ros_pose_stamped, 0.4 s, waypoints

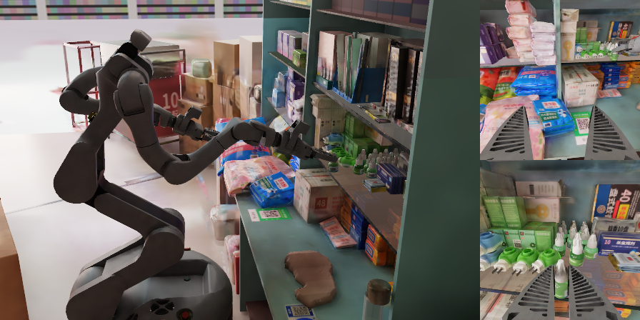R 729 -60 328, 92 14 -37, 16 -99 0, 25. L 339 261 303, 92 0 -39, -1 -100 -2, 119. Base. Camera 217 -1794 966, 8 94 -34, 100 -9 0
right_pose: {position: {x: 0.7291, y: -0.0602, z: 0.3280}, orientation: {x: -0.826, y: -0.066, z: -0.558, w: 0.042}}
right_gripper: {position: 0.0248}
left_pose: {position: {x: 0.3391, y: 0.2609, z: 0.3033}, orientation: {x: -0.833, y: 0.013, z: -0.553, w: 0.006}}
left_gripper: {position: 0.1186}
base: {forward: 0.0000, left: 0.0000, turn_left: 0.000}

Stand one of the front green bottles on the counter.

right_pose: {position: {x: 0.7292, y: -0.0595, z: 0.3283}, orientation: {x: -0.828, y: -0.064, z: -0.556, w: 0.045}}
right_gripper: {position: 0.0181}
left_pose: {position: {x: 0.3390, y: 0.2608, z: 0.3031}, orientation: {x: -0.833, y: 0.013, z: -0.552, w: 0.006}}
base: {forward: -0.0002, left: 0.0000, turn_left: 0.000}
